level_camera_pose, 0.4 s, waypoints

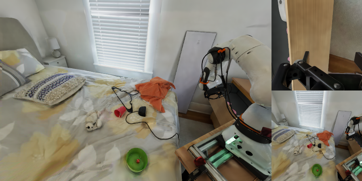R 846 683 896, 51 85 -13, -83 52 21, 89. Camera 667, 2 56 83, 100 -3 0
R711671474551585487417552521089

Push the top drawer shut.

R716682474554583486420556520089
